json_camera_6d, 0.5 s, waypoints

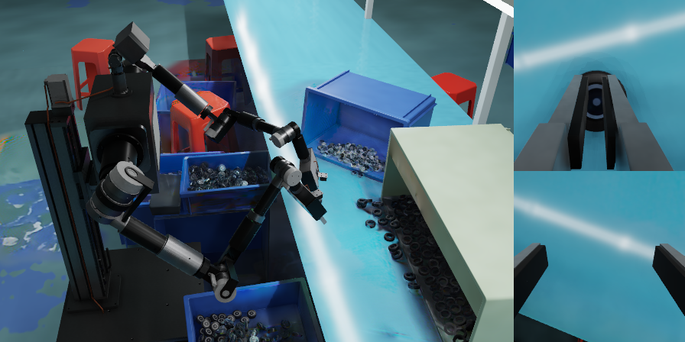R 198 144 1695, 47 55 69, 48 50 -72, 57. L 224 91 1897, 35 79 50, -11 56 -82, 7. Camera 1172, 0 -83 -56
{"right": {"position": [0.198, 0.144, 1.695], "rotation": [0.742, -0.670, 0.034, 0.482, 0.498, -0.721], "gripper": 0.057}, "left": {"position": [0.224, 0.091, 1.897], "rotation": [0.932, -0.230, -0.280, -0.107, 0.563, -0.819], "gripper": 0.007}}

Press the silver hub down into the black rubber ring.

{"right": {"position": [0.198, 0.144, 1.695], "rotation": [0.743, -0.669, 0.033, 0.481, 0.499, -0.721], "gripper": 0.055}, "left": {"position": [0.222, 0.085, 1.895], "rotation": [0.936, -0.221, -0.276, -0.108, 0.565, -0.818], "gripper": 0.047}}
